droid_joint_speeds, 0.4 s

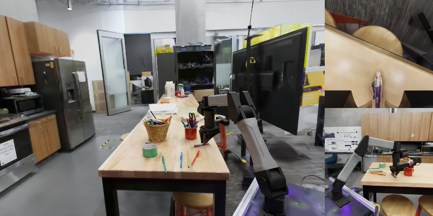R joints -34 126 117 -75 5 89, 388 -229 23, 2 -12 -99, -83 55 -9, 22. Camera -58 659 425, 63 -75 -19, -77 -64 -4

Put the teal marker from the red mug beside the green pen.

[0.15, 0.00, 0.20, -0.01, 0.32, -0.25, 0.70]
